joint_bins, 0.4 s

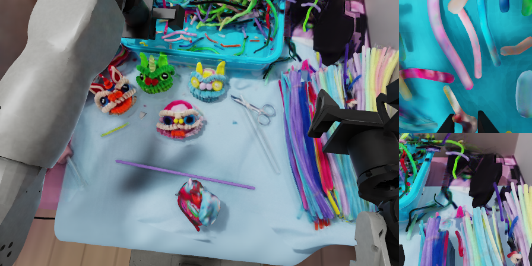R joints 30 -3 -3 125 -4 -26 1, 448 -253 153, 93 -1 -36, -2 -100 -1, 89. L joints 20 7 -15 -75 -76 7 75, 669 142 22, 29 -9 -95, -95 7 -29, 17. Camera 253 -38 510, 31 6 -95, 9 -100 -4

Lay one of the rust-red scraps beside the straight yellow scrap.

128 128 128 128 128 128 128 252 128 128 128 128 128 128 128 91
